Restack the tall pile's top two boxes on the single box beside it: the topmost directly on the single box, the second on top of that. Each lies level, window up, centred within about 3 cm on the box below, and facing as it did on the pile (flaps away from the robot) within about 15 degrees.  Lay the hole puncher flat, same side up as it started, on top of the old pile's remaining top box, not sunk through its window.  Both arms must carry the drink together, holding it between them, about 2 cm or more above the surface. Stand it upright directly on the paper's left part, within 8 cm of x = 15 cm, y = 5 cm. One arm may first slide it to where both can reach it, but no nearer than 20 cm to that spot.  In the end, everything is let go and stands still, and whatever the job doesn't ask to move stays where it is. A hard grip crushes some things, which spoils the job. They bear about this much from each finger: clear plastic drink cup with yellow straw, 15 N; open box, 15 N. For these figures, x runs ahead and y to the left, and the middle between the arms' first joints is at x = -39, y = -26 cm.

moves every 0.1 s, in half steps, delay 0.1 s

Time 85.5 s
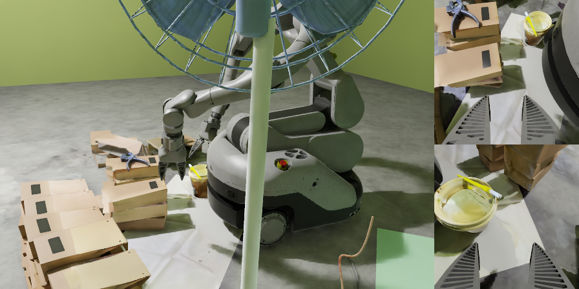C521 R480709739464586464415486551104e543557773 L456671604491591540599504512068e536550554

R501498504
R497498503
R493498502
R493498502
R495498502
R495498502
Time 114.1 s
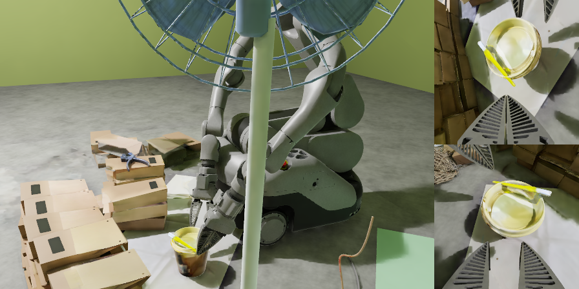C521 R484713574489585448402500521061e519586679 L484703525451587503586548519000e573558535

R467462533e433484563
R467452537e431478569
R467444537e437474569
R473444533e445472563
R480450527e458476551
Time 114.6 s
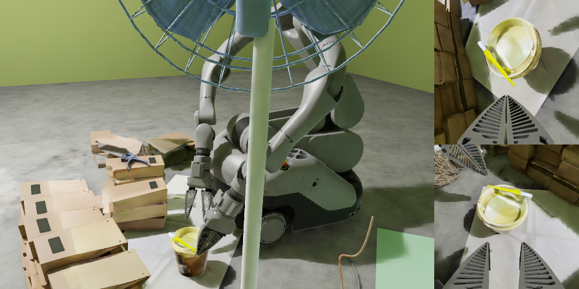C521 R479702582489585448402500520061e506582692 L484703525451587503586548519000e573558535

R487466519e475484534
R491484507e489492517
R494492498
R498496495
R498496495
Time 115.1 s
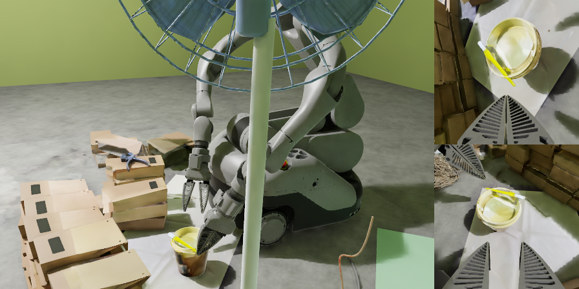C521 R478698585489585449402500520061e501579698 L484703525451587503586548519000e573558535

R497496497
R497496497
R497496497
R499498497
hold
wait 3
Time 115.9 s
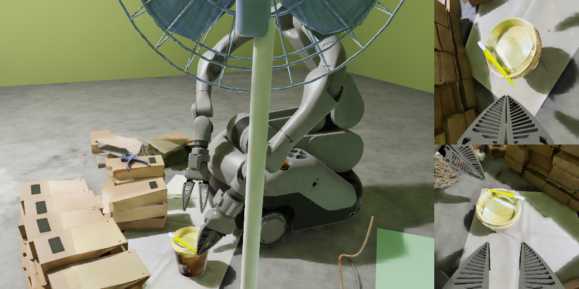C521 R477698585489585448402500521061e501579697 L484703525451587503586548519000e573558535

hold
hold
hold
hold
hold
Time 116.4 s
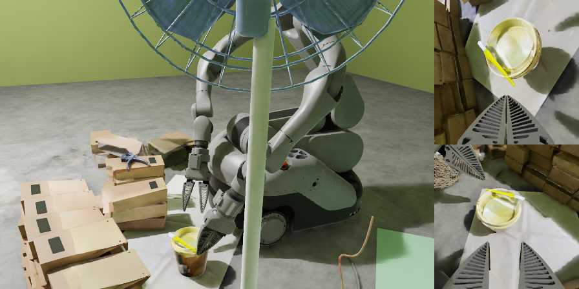C521 R477698585489585448402500521061e501579697 L484703525451587503586548519000e573558535

hold
hold
hold
hold
hold
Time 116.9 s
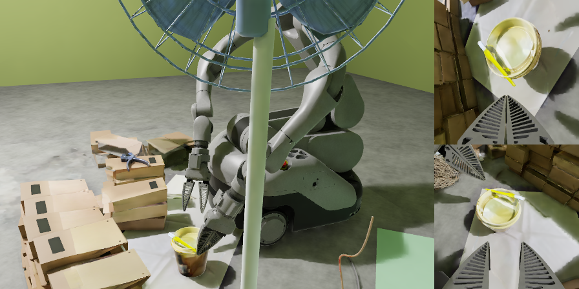C521 R477698585489585448402500521061e501579697 L484703525451587503586548519000e573558535

done
